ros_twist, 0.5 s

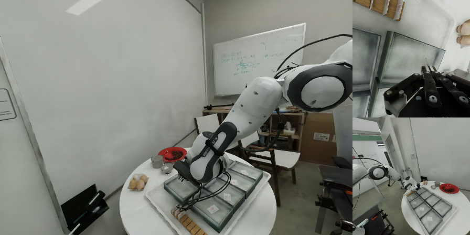R 785 15 106, 52 -3 -85, 85 4 52, 2. Camera 400 572 628, 55 -80 -24, -83 -55 -9

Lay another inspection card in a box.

twist: {linear: {x: 0.011, y: -0.006, z: -0.047}, angular: {x: 0.02, y: -0.11, z: -0.07}}
gripper: {position: 0.000}
